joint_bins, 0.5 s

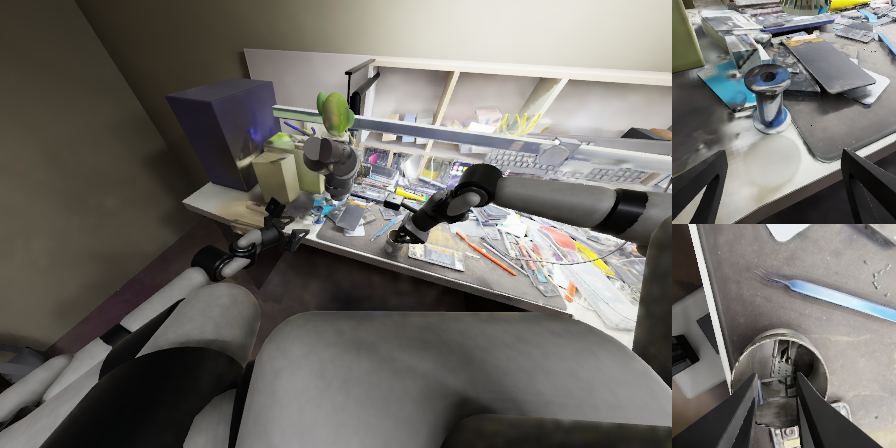R joints -47 69 -57 -130 49 56 -17, 419 -137 59, 18 33 -93, 86 -51 -2, 24. L joints 34 67 21 -141 48 13 -22, 465 168 56, 68 -66 -32, -70 -71 0, 73. Torso joints 698. Base. Camera 63 58 489, 69 -1 -72, 0 -100 2

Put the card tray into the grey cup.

128 127 128 129 128 126 130 57 128 128 128 128 128 128 128 211 128 128 128 128
